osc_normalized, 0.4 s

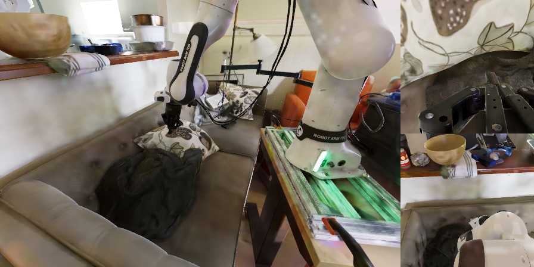R 553 -212 283, 21 -5 -98, -84 49 -21, 0. Camera 319 483 681, 10 -86 -50, -99 -12 0

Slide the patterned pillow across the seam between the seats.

[0.119, 0.055, -0.448, -0.055, -0.009, 0.230, 1.00]
